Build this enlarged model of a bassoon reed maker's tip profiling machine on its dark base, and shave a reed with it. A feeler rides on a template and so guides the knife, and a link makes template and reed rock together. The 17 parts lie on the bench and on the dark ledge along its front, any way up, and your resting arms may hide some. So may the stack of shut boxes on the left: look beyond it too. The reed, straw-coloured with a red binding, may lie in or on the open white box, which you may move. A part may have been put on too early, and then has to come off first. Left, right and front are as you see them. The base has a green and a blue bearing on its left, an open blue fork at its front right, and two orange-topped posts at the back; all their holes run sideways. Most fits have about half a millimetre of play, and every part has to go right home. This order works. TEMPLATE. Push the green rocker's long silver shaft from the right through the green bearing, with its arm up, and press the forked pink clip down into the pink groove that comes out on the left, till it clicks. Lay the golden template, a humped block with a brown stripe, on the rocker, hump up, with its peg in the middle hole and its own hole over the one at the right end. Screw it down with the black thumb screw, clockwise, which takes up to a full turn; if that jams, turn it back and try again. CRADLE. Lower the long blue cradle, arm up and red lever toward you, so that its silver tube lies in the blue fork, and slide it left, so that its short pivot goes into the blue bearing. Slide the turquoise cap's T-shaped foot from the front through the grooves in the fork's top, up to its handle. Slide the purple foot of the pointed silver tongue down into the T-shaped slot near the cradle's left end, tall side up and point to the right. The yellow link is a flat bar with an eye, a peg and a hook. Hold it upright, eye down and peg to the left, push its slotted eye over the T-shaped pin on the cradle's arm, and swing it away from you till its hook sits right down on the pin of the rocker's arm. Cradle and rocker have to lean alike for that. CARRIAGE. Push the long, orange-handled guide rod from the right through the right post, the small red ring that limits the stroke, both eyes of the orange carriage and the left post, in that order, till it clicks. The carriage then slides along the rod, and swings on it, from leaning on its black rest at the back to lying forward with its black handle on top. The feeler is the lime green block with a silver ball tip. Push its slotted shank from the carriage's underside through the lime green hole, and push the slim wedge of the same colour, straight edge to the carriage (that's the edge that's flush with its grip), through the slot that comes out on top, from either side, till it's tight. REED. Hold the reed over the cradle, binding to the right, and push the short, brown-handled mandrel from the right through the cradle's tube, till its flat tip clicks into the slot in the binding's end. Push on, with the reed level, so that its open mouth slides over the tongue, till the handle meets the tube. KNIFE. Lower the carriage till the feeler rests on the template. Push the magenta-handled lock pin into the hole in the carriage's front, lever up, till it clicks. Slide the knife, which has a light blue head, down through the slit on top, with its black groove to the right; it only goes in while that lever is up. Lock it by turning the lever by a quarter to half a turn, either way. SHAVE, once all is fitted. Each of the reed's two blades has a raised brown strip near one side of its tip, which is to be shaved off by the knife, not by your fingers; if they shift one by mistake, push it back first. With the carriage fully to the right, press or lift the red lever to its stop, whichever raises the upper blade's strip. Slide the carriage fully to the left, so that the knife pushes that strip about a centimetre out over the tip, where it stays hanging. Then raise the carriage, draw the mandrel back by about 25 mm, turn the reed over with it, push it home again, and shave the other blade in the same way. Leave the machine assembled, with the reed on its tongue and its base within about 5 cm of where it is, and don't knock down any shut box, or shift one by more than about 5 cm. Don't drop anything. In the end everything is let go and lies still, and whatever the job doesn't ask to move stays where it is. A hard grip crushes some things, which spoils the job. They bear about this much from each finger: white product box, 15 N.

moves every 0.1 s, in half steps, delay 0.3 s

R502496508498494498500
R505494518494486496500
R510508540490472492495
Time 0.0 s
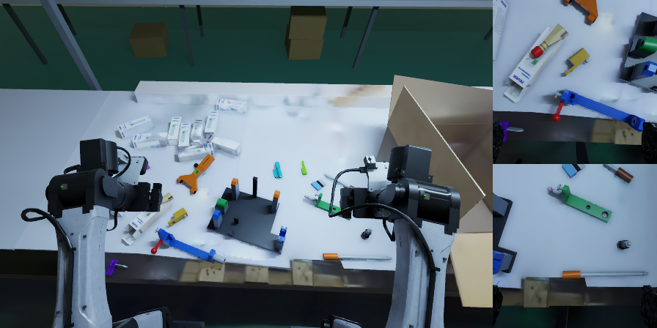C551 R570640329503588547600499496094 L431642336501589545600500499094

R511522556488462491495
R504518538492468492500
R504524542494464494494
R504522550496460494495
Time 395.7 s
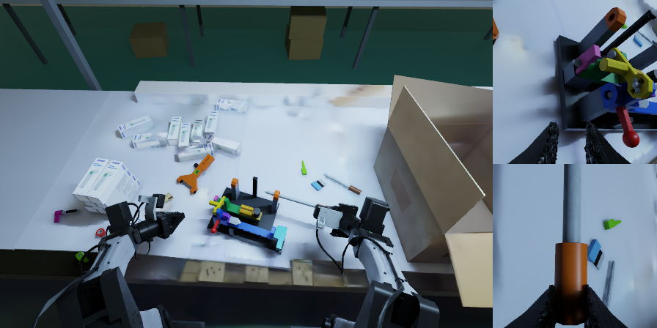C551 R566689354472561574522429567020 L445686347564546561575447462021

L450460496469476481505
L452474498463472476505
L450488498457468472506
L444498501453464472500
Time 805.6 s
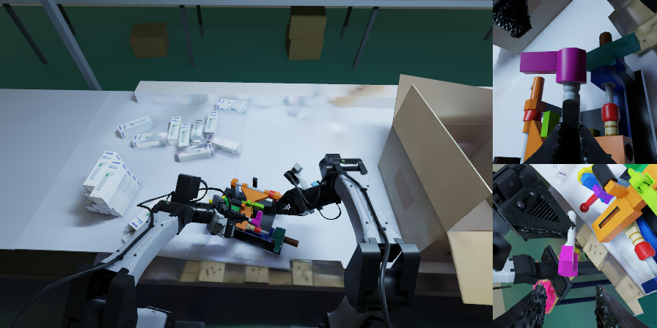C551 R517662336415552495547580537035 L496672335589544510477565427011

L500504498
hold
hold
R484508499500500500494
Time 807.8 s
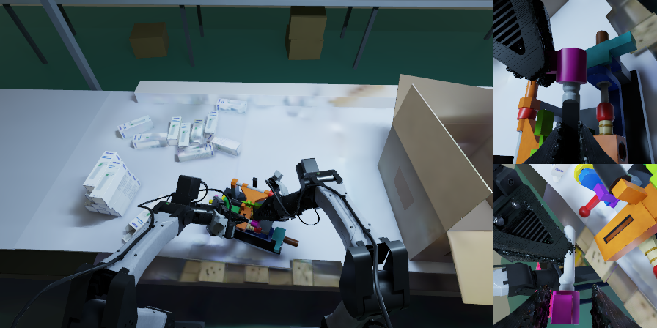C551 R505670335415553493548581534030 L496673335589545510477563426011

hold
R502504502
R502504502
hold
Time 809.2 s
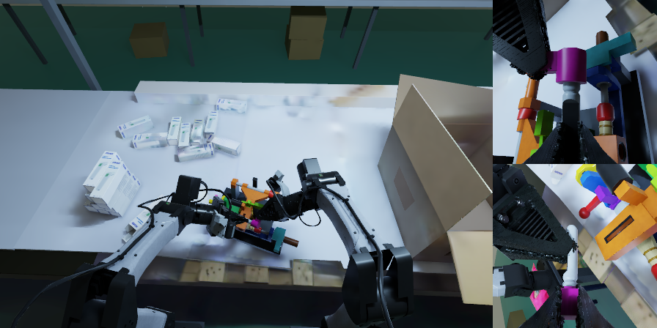C551 R506669335416554496549579536010 L496673335589544510477563426011

R498498500500500502492
R498498500500500502492
hold
hold
hold
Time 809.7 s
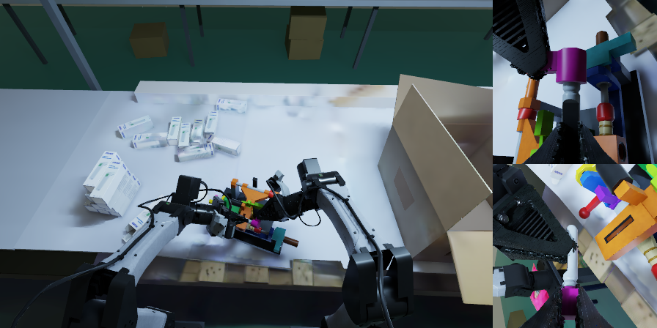C551 R506669335416554496549579536010 L496673335589544510477563426011

hold
L500502500500500500514
L500502500500500500512
L500500500500500500509
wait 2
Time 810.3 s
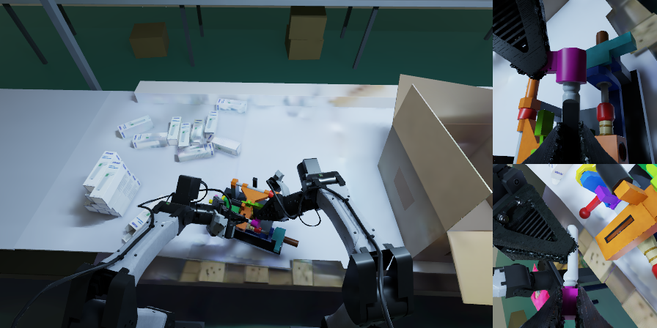C551 R505669335416554496549580536009 L496673335589544510477563426017

hold
L494498500
L488496499
L484494499
L482488499
L474482499
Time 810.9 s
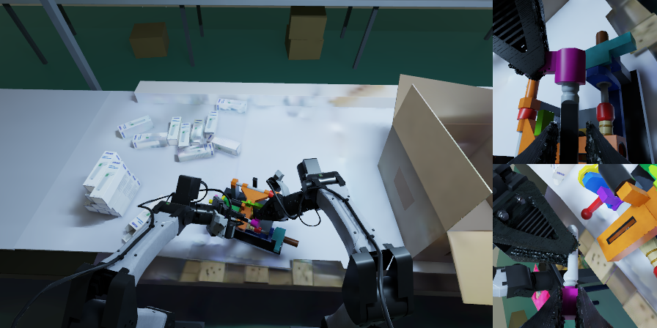C551 R505669335415553496548580536009 L496673335589545510477563426022

L470474499
L468470498
L472468495504502496500
L478466493504504494500
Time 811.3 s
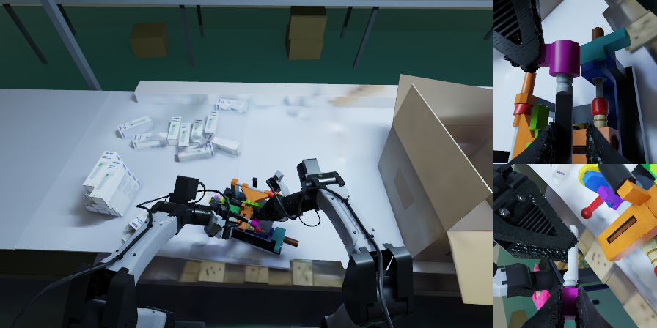C551 R505669335415553495548580536009 L493674334588546510476562425022

L482464493504504494500
L484462493506504494500
L484462495506504492500
L486462495506504492500
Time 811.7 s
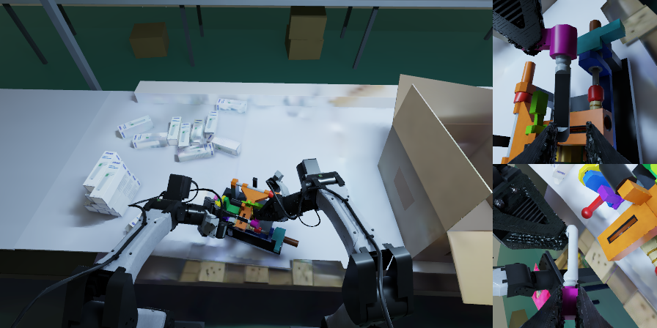C551 R505669334415553495548580536009 L489674334587547511476561424022

L490462496508504492500
L496466496508504492500
L500468498506504492500
L500468500506504492500
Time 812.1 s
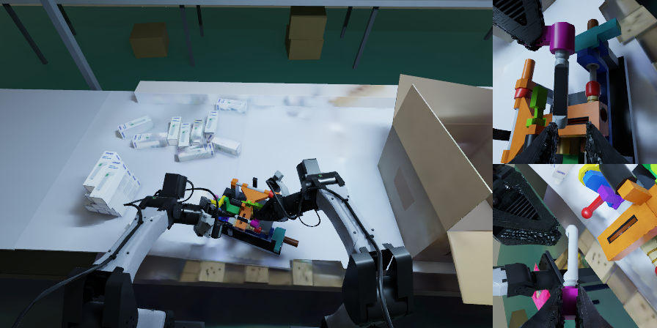C551 R505669334415553495548580536009 L486673334587548510476560424022

L500468500506504492500
L500470500508504492500
L500476500506502494500
L500484498
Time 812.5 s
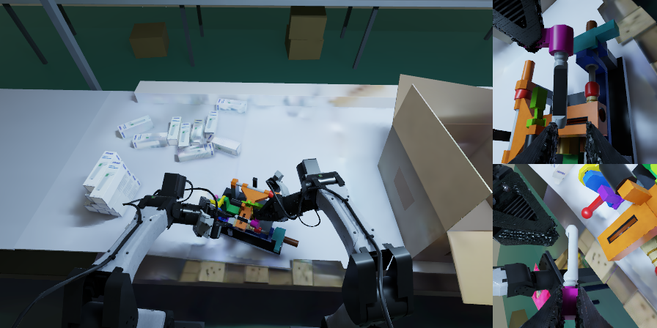C551 R505669334415553495548580536009 L486672334588547510476561424022

L500488500
L500490500
L498494500
hold
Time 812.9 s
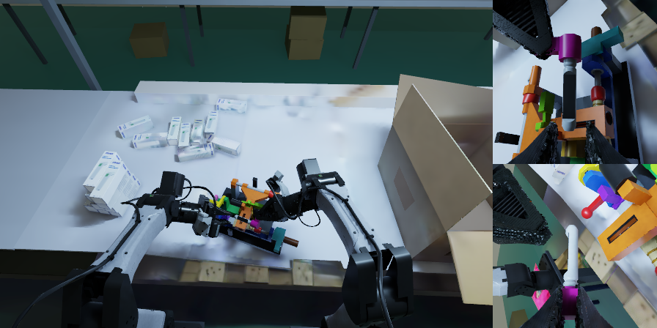C551 R505669334415553495548580536009 L486669334589545509476563426022

hold
hold
hold
L484490501496496500500
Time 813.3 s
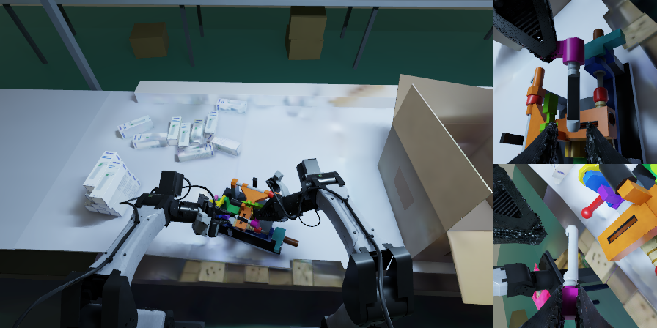C551 R505669334415553495548580536009 L486668334589544510477564426022

L470478499492492500500
L460486500482482501500
L460500494472476501500
R488500495496500490492 L463518490464470502500
R473502487493500482492 L466530492458466500500
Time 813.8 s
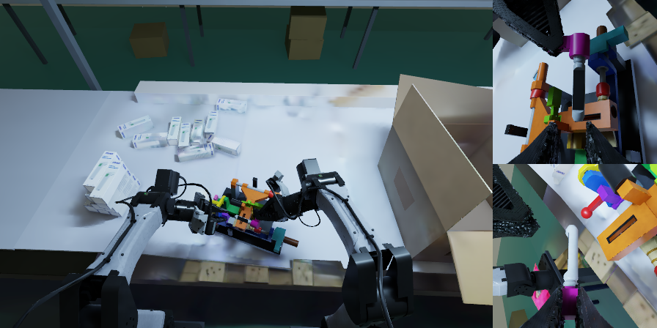C551 R505669334415553495548580536009 L483666335589544513479563425022

R459500480489502471492 L464542494452462500500
R449498474486506465492 L464552496450458500500
R451494472490514460492 L462554498452458502500
R455492472490520458492 L462552500454456502500
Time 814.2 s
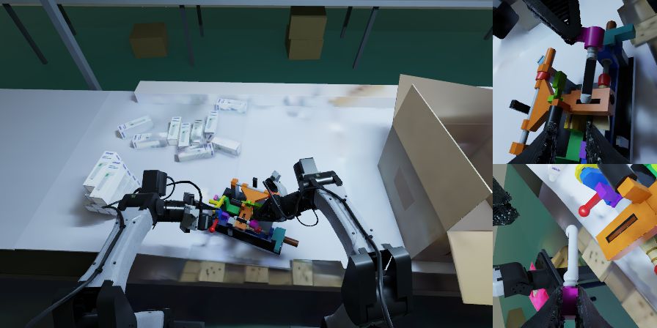C551 R503670334418557494552578536009 L477664335587545520491554417022

R457484474496526458492 L462550504458456502500
R457478480500532460492 L462552506460454500500
R459472478504538462492 L462552506460454500500
R461466478506544466492 L460552508462454498500
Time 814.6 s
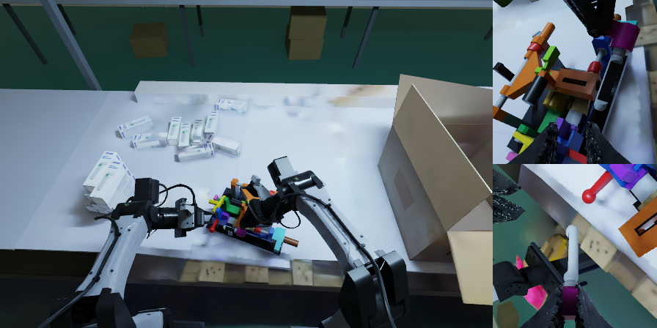C551 R493669328430571491566568533009 L472668334584548526509534407022

R465456480511548473492 L460550508464452498500
R467450480515552479492 L460550508464452496500
R473442479517556485492 L460548506466454496500
R473436479520558493492 L460546508468454496500
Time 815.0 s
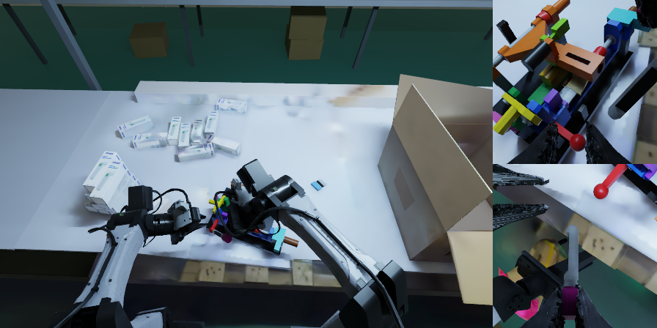C551 R484665322443582500579554527009 L467672333579552534529517406022

R481446485520554493492 L466542508472460495500
R487462489520552491492 L472540505476464497500
R500500500517542481492 L478532507484476501500
R510536508517536469492 L484528507490484502500
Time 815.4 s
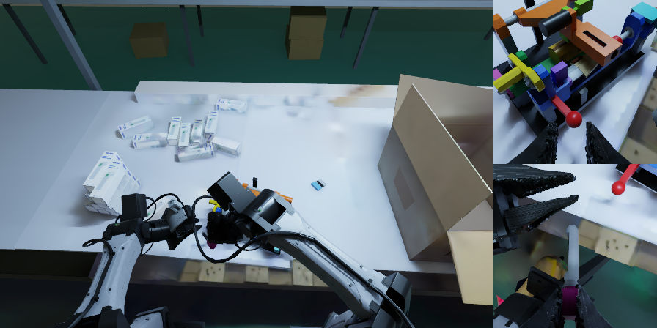C551 R476657315450585516587547516009 L462676333573554541548500412022

R519562515514534461492 L488524509494488504500
R521578519514534455492 L490524506496492504500
R525582517514534455492 L490524506496492506500
R531578517518532455492 L490524504498494506500
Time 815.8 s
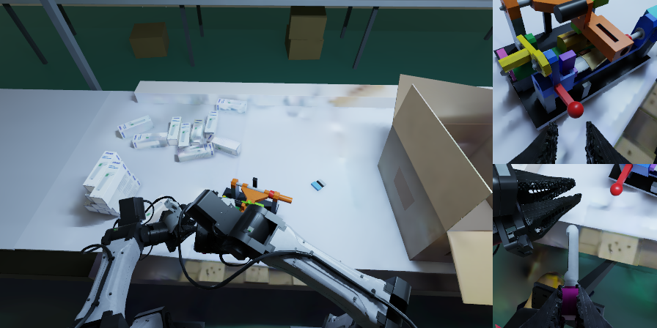C551 R473655311459587529591540507009 L460678333571555544556493418022

R539574516520536457492 L492520504498494504500
R545578518522540457492 L494512504
R553580517526542457492 L496506504
R557578517530544456492
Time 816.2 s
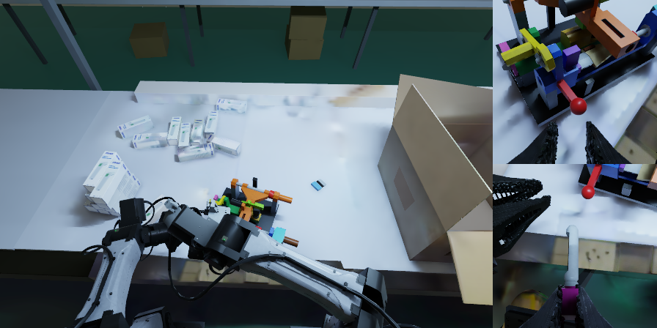C551 R473664312478590537597525498009 L460680333569557544558492419022

R557570517538544460492
R557560519542540462492
R551542518536532468492
R549532518539528470492
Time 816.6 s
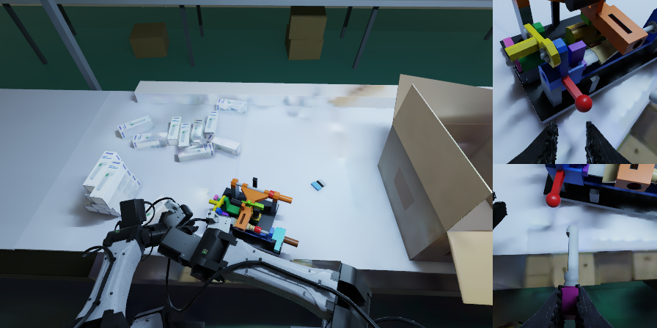C551 R477674312498588547598511484009 L459681334568558546560493420022

R547526516541524470492
R545526512535518470492
R545524510537516470492
R545518512541514470492
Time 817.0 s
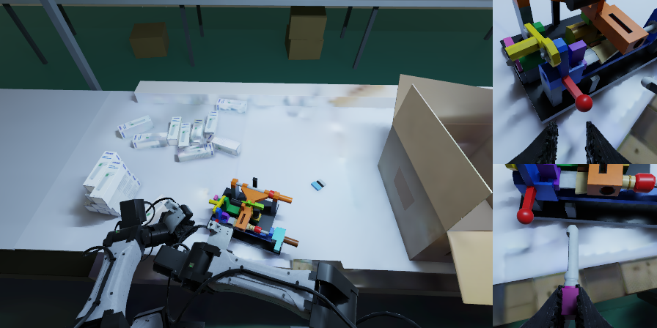C551 R480679313512580558596506472009 L459681334568558546560493420022

R541514510535510472492
R537512510531508474492
R535508512527506477492
R535506512523504477492
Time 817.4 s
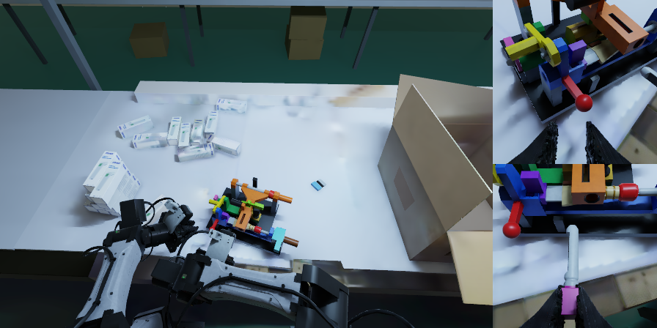C551 R482682314521571567594505466009 L459681334568558546560493420022

R533508512519502475492
R529508511515500477492
R529508511513500477492
R529508511511500477492
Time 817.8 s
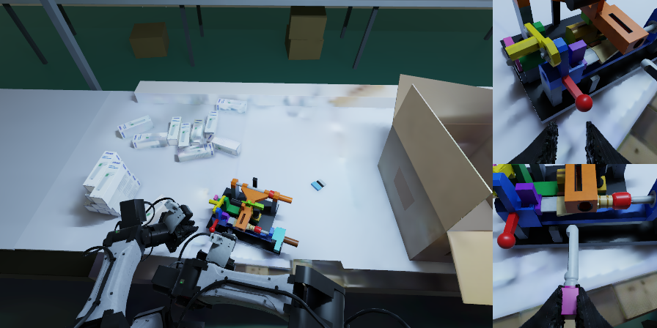C551 R483683314524566571593506463009 L459681334568558546560493420022

R527508511511500479492
R527508513511500479492
R527508513511500479492
R525506513511500479492
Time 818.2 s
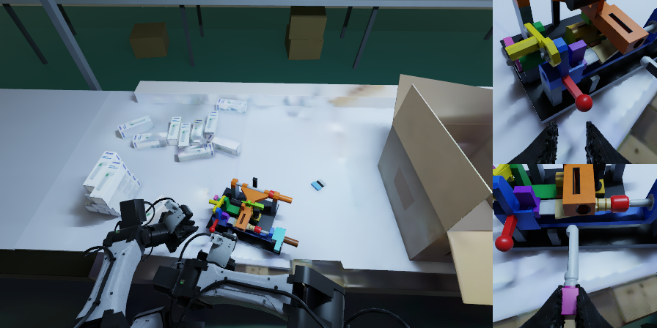C551 R484683315525565572593506463009 L459681334568558546560493420022

R525506513511500481492
R523506511511500481492
R523506511511500479492
R523506511511500479492
R523506511511500479492
R522506509511500481492
R520502507507500486492
R514496505506500490492
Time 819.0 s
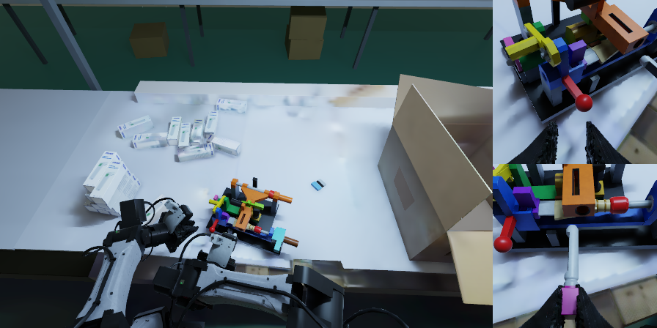C551 R484683315526564573593504463009 L459681334568558546560493420022

R508494502
R506498502
R502500500
hold
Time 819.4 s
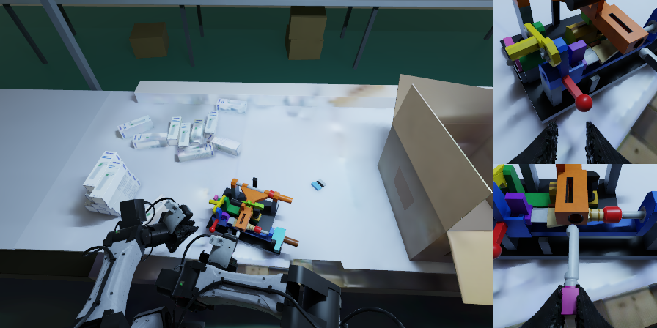C551 R486684316529559575593500464009 L459681334568558546560493420022

hold
hold
hold
hold
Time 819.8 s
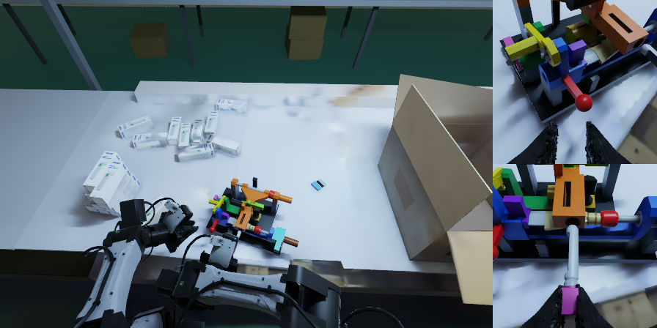C551 R487684316530558576593498464009 L459681334568558546560493420022

R500500500
R500502502498500504492
R500502504
R502502506
R500502506
R498502506498498506492
R494500504498496508492
R494498502498496508492
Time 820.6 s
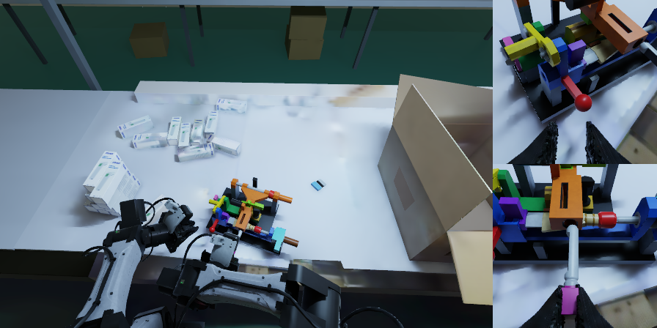C551 R488684317531558575593498463009 L459681334568558546560493420022

R492494500498496508492
R492492500498498508492
R492492500498498508492
R492492500500498508492
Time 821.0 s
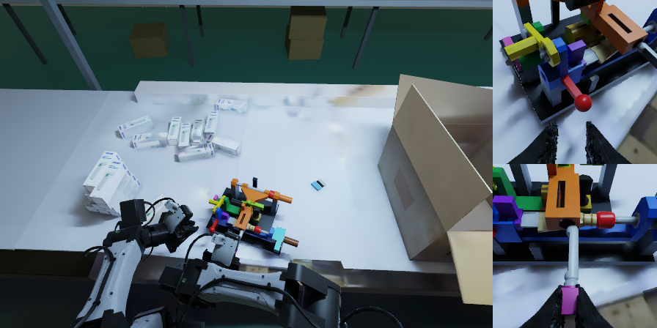C551 R488685317532558575593497463009 L459681334568558546560493420022

R494492498500498508492
R498494498498500506492
hold
hold
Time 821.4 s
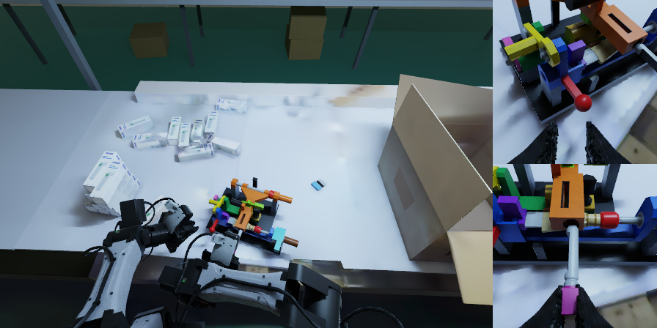C551 R488685318530558575593499464009 L459681334568558546560493420022

hold
hold
hold
hold
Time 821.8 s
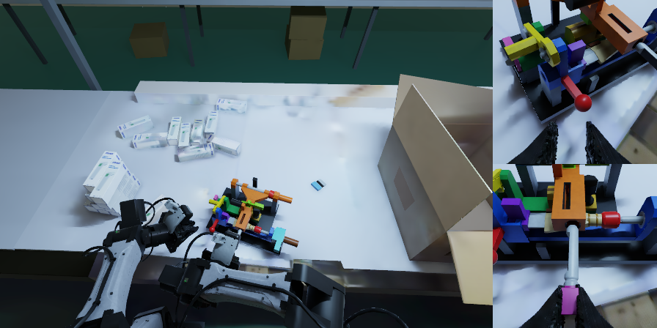C551 R487684318529559575593500464009 L459681334568558546560493420022

R500500502
R502500504
R502500504
R500500504
R500500504
R500500504
R500500504502498500492
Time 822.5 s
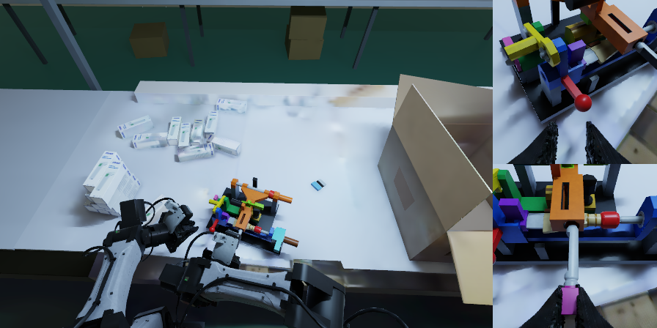C551 R488684318529560575593500463009 L459681334568558546560493420022

R502500506
R502500506
R504498508
R504498510
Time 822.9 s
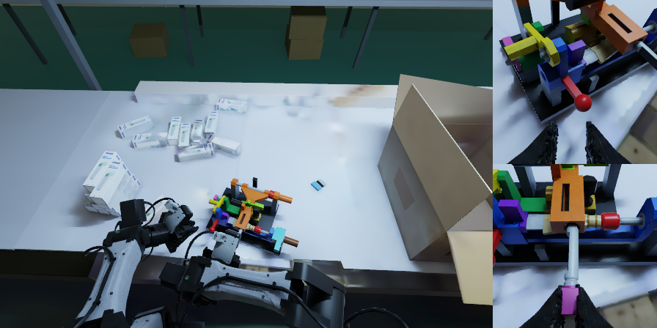C551 R488684318529560575593500463009 L459681334568558546560493420022

R507498512
R504498510
R504500508
R502500504
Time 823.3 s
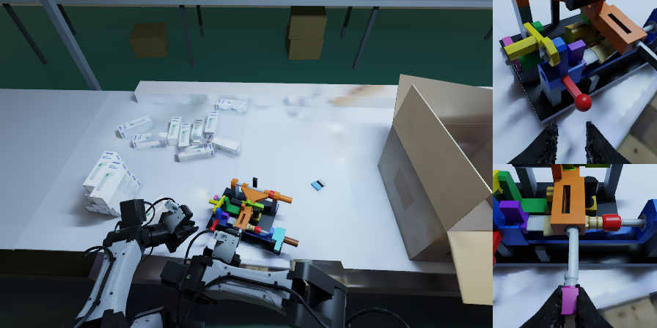C551 R488684319529560575593500464009 L459681334568558546560493420022

hold
hold
hold
hold
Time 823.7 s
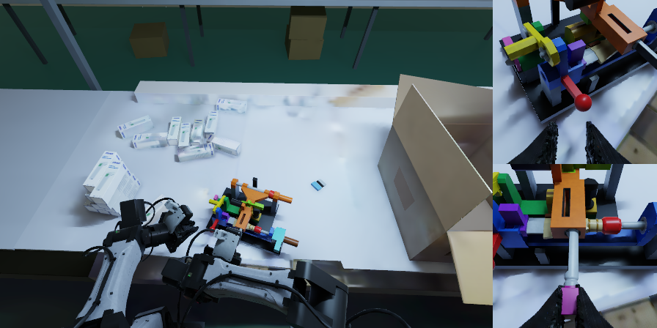C551 R488684320529560575593500464009 L459681334568558546560493420022

hold
hold
hold
R502500506
R504500508
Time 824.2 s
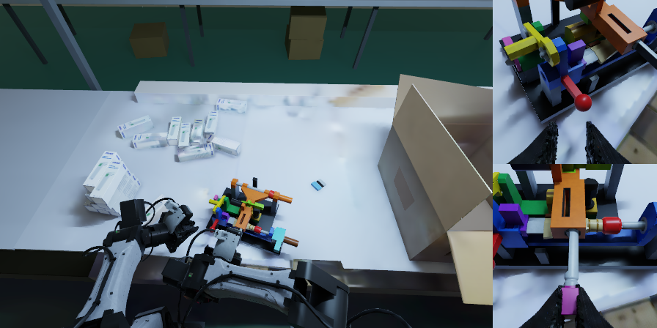C551 R488684320528560575593500464009 L459681334568558546560493420022

R505500512
R505500514
R505500514502500498492
R504498510
R502498508
R502498510
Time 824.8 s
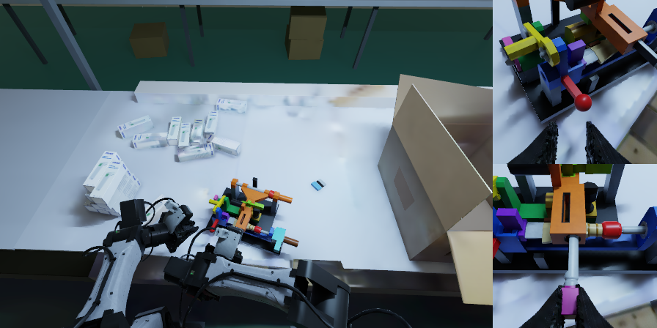C551 R489684322529559575593500464009 L459681334568558546560493420022

R502498508
R500498504
hold
hold
